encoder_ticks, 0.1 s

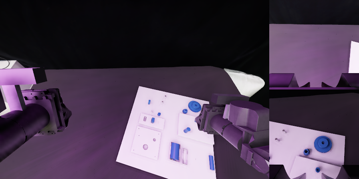R joints 5 77 42 -9 6 8, 339 -233 82, 72 -4 -69, -8 -100 -3, 33. L joints -1 72 72 -42 -1 0, 335 248 232, 74 0 -67, 0 -100 0, 25. Camera 208 49 547, 54 -3 -84, -5 -100 0
2106,2921,2526,1940,2117,2137,33,2040,2863,2865,1570,2038,2044,25

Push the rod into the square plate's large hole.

2065,2941,2476,2101,2051,2047,34,2040,2863,2865,1570,2038,2044,25
